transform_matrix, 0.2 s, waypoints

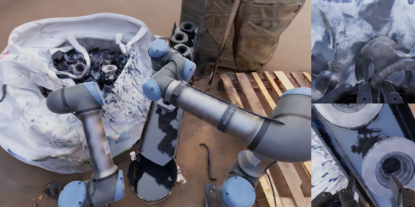R 486 -45 505, 18 -6 -98, -70 -70 -9, 53. L 505 348 60, 0 0 -100, 53 -85 0, 11. Camera -123 -14 1148, 63 0 -78, -2 -100 -2
right matrix: 0.687 -0.705 0.180 0.486 -0.708 -0.704 -0.057 -0.045 0.166 -0.088 -0.982 0.505; gripper: 0.053
left matrix: 0.849 0.529 -0.002 0.505 0.529 -0.849 -0.003 0.348 -0.003 0.001 -1.000 0.060; gripper: 0.011

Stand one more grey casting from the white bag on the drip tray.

right matrix: 0.687 -0.704 0.180 0.486 -0.708 -0.704 -0.058 -0.045 0.167 -0.088 -0.982 0.505; gripper: 0.054
left matrix: 0.849 0.528 0.002 0.509 0.528 -0.849 -0.001 0.350 0.001 0.002 -1.000 0.071; gripper: 0.000
